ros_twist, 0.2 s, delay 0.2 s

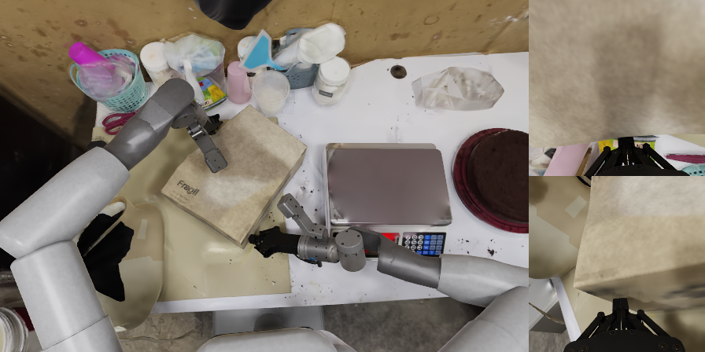R 286 33 110, 22 87 -45, 73 -45 -51, 0. L 582 124 141, 21 -13 -97, -36 91 -20, 0. Camera 174 8 975, 31 -2 -95, -7 -100 0

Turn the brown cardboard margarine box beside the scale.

right_twist: {linear: {x: 0.003, y: 0.054, z: -0.002}, angular: {x: 0.02, y: 0.10, z: -0.23}}
right_gripper: {position: 0.000}
left_twist: {linear: {x: 0.016, y: -0.034, z: 0.002}, angular: {x: 0.00, y: -0.04, z: -0.21}}
left_gripper: {position: 0.000}
